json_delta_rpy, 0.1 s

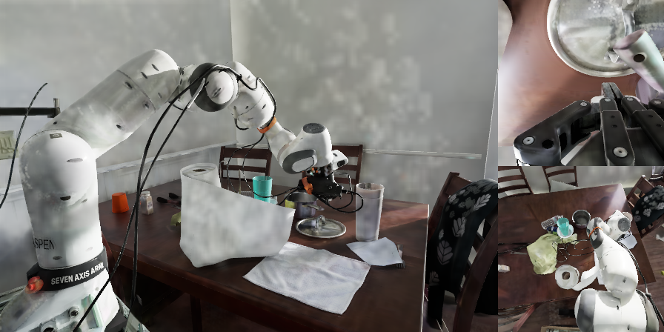R 827 -84 116, 50 13 -86, -27 96 0, 0. Camera -118 -631 478, 68 70 -20, 71 -70 -3

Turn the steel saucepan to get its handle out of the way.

{"arm": {"position": {"x": -10.4, "y": 6.1, "z": -2.3}, "rotation": {"roll": 0.1, "pitch": 0.2, "yaw": -0.1}}}
